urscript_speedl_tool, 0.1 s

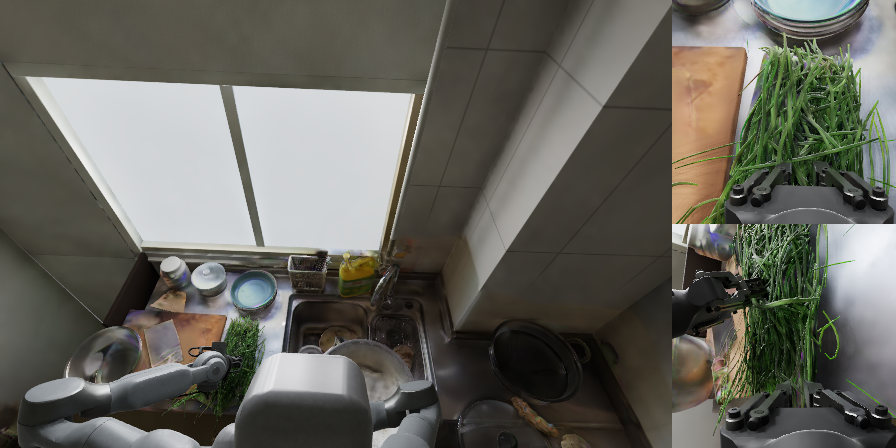R -287 1259 329, -75 52 41, 55 83 -3, 16. L -339 1258 469, -1 87 49, 100 1 0, 22. Camera 1542, 2 73 68, 100 -3 0

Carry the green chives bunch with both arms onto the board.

speedl(in_tool([0.004, -0.075, -0.040, -0.01, 0.01, 0.03]), a=5) # right
rq_move(229) # right
speedl(in_tool([0.032, -0.011, -0.074, -0.03, -0.01, 0.01]), a=5) # left
rq_move(226) # left
